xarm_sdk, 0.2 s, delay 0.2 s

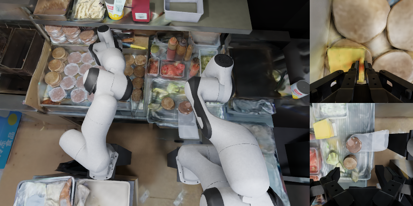R 326 -272 458, 0 1 -100, -100 0 0, 85. L 695 295 181, 0 0 -100, -98 -22 0, 10. Camera -40 -33 1313, 33 0 -94, 5 -100 2
right.set_servo_cartesian([326.2, -272.4, 458.4, -180.0, 0.6, -90.1])
right.set_gripper_position(850)
left.set_servo_cartesian([694.8, 295.0, 180.7, 179.7, 0.0, -77.3])
left.set_gripper_position(95)

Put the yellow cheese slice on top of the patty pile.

left.set_servo_cartesian([690.9, 295.1, 236.0, 179.4, 0.1, -77.1])
left.set_gripper_position(0)
